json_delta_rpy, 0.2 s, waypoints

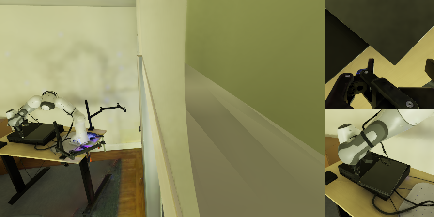R 603 175 47, -1 -10 -100, -74 67 -6, 75. Camera -1207 1595 1154, 14 -90 -41, -99 -15 0

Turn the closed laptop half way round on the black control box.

{"arm": {"position": {"x": 9.4, "y": -0.8, "z": -21.3}, "rotation": {"roll": 0.6, "pitch": -1.4, "yaw": -0.9}}}
